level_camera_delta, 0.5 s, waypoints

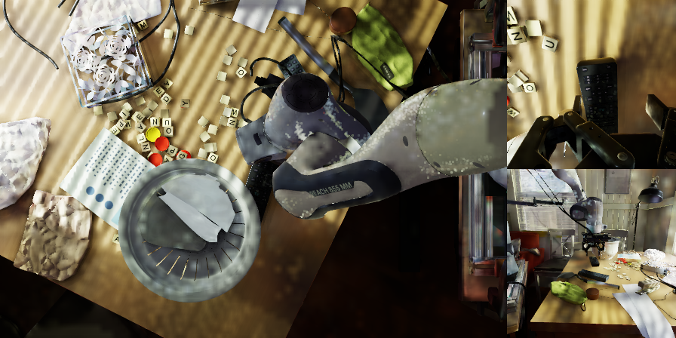R 39 1236 60, -11 96 -27, 91 -1 -41, 76. Camera 1313, 0 100 4, 100 0 0

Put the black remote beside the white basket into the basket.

R477559480495487503501
